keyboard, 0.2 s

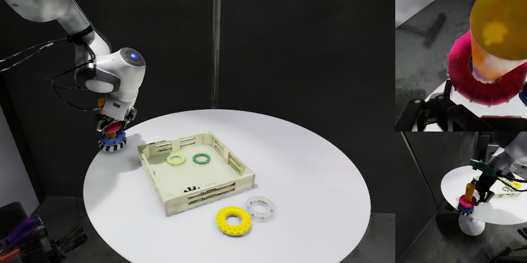R -310 438 835, -40 84 37, 72 4 69, 83. Camera 522, 0 47 88, 100 0 0

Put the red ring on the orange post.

> f5 x21
